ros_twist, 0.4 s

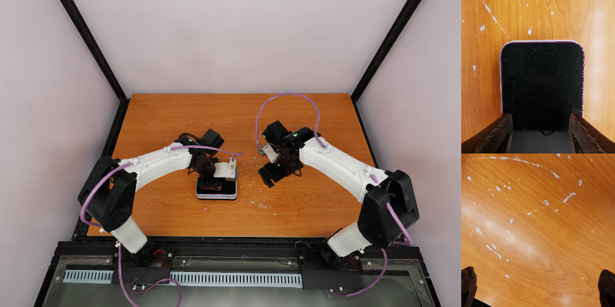R 249 -141 119, 10 7 -99, 56 -83 -1, 87. L 243 65 74, -1 -32 -95, -100 0 1, 42. Camera -115 2 857, 52 2 -85, 1 -100 -2

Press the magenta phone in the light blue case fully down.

right_twist: {linear: {x: 0.000, y: 0.000, z: 0.000}, angular: {x: 0.00, y: 0.00, z: 0.00}}
right_gripper: {position: 0.089}
left_twist: {linear: {x: -0.033, y: 0.043, z: -0.066}, angular: {x: 0.21, y: 0.15, z: 0.00}}
left_gripper: {position: 0.040}
